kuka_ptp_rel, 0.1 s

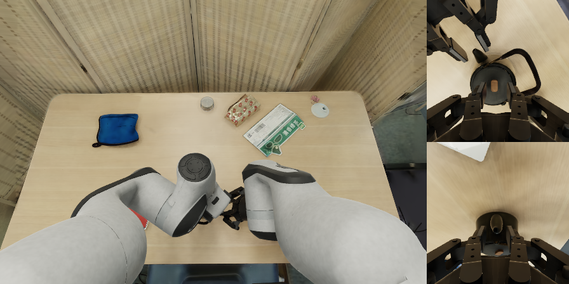R joints 42 4 -22 -160 109 145 -21, 335 -57 66, 19 63 -75, -96 29 0, 30. L joints -26 2 -8 -151 1 152 54, 349 15 95, -2 1 -100, -73 68 3, 30. Camera 189 -24 895, 43 -1 -90, -5 -100 -1

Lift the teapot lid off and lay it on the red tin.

R: PTP_REL {A1 0.02, A2 0.03, A3 0.03, A4 0.07, A5 -0.08, A6 0.07, A7 0.08}
R: GRIP(30.5)
L: PTP_REL {A1 0.01, A2 -0.04, A3 0.00, A4 -0.01, A5 -0.03, A6 -0.05, A7 0.02}
L: GRIP(30.7)
